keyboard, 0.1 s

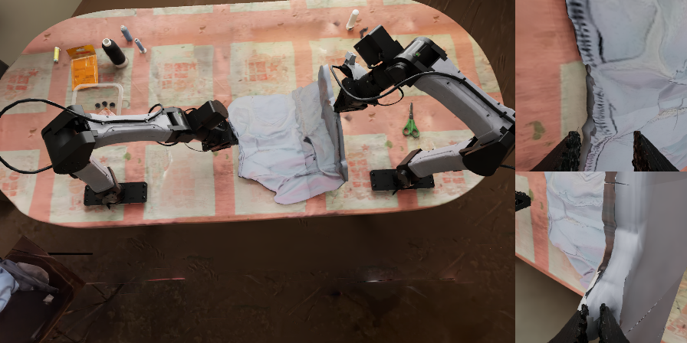R 206 774 377, -51 85 -11, 84 52 16, 9. L -94 946 343, 51 86 7, 85 -51 14, 33. Camera 1010, -1 97 25, 100 1 0

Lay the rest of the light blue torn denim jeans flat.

R> x9
